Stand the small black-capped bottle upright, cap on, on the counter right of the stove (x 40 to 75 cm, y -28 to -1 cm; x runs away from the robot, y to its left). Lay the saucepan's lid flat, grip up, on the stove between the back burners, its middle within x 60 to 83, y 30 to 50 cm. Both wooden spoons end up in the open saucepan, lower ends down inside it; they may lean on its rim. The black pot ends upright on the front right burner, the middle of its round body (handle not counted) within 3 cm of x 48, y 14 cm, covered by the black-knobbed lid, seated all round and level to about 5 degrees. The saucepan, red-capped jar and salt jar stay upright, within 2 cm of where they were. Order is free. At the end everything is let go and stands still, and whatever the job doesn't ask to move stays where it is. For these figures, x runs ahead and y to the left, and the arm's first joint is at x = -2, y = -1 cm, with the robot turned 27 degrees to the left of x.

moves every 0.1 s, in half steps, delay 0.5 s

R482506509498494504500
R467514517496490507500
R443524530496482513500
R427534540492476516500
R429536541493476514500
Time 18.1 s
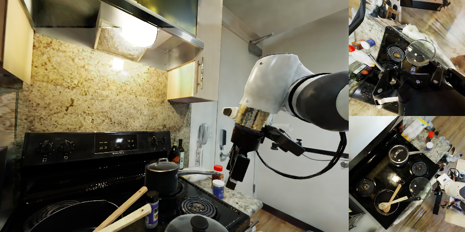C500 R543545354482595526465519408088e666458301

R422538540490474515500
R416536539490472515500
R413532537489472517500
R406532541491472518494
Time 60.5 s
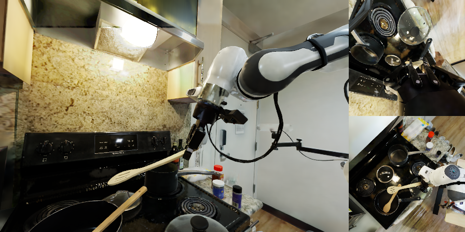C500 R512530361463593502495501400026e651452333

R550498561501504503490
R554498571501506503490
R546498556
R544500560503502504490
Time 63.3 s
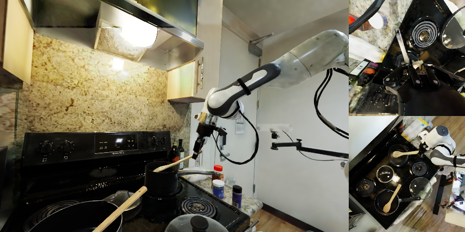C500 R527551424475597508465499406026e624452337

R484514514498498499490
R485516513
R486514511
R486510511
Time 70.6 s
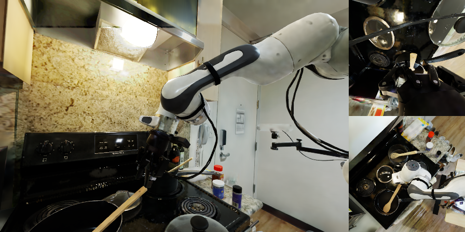C500 R477555363469593482570510430054e600457326

R504498500
R504498500
R504498500
R503496499
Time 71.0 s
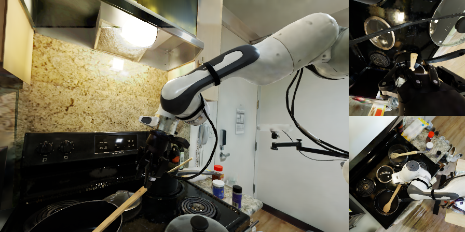C500 R476555363469593483570510430054e600457326

R503496499
R503496499
R496514496
R490532493
R483556489
R474574489
R470572492
R473564496
R478542500
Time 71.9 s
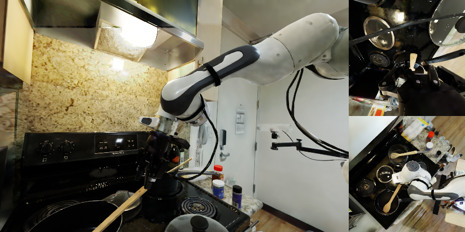C500 R477556362469593482570510429054e599458326

R482524505
R485510508
R485506508
R485506508500498500460
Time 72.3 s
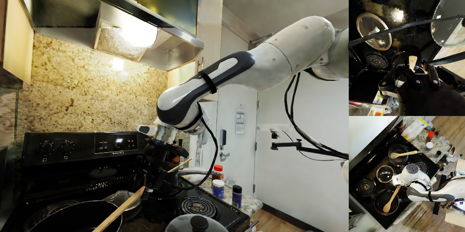C500 R475565360469593482570510429054e596459325

R485508508500498500460
R486508506500498500460
R489508504501498498460
R492506503501498498470
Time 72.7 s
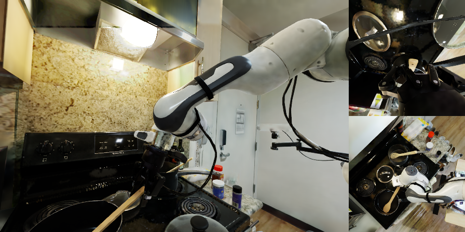C500 R474567359469593482570510429054e594460324

R493506501501498498475
R496506500499498497475
R496504498499498497475
R506484505
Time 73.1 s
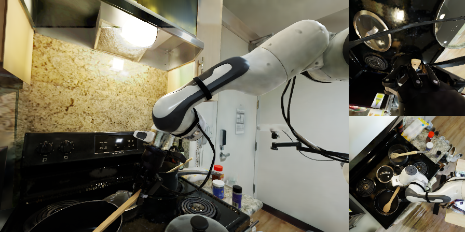C500 R473567360469593482570510429025e593461324

R515462510
R521420517
R529382523
R533362523
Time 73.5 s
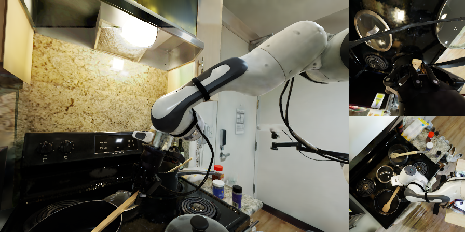C500 R472567361469593483570511430025e593461325

R535360520
R534388512
R531418509499506497490
R527454504500506496490
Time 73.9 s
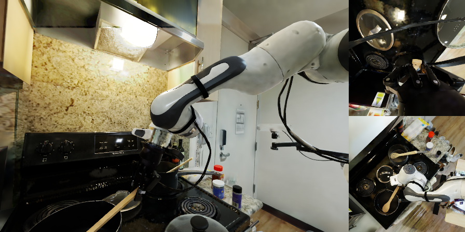C500 R472562362469593482572510431025e594461326

R523478503500506496490
R522490504501506494490
R521492503501506494490
R521492503501506494490
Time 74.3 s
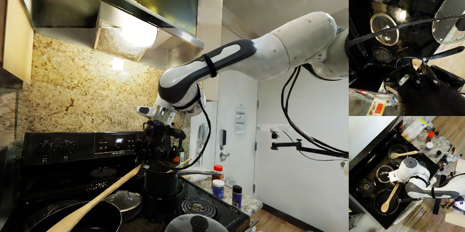C500 R473544365468593481572511432025e600457327

R520492505502506496490
R516490503
R513490500
R513494495
